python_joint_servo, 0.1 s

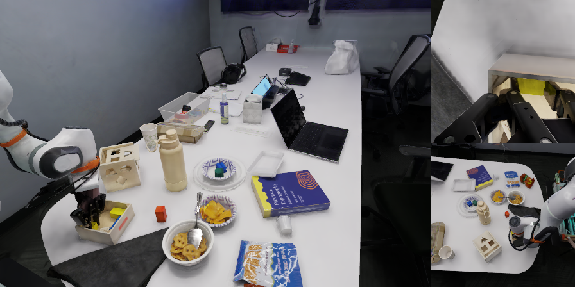R joints 59 41 -20 -133 43 151 77, 333 225 30, -26 -6 -96, 94 20 -26, 33. Camera 36 -407 677, 76 38 -53, 42 -91 -4
arm.servo_j([1.027, 0.711, -0.357, -2.321, 0.758, 2.633, 1.341])
arm.gripper.move(0.033)

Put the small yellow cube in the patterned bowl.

arm.servo_j([1.033, 0.686, -0.367, -2.338, 0.745, 2.633, 1.329])
arm.gripper.move(0.000)
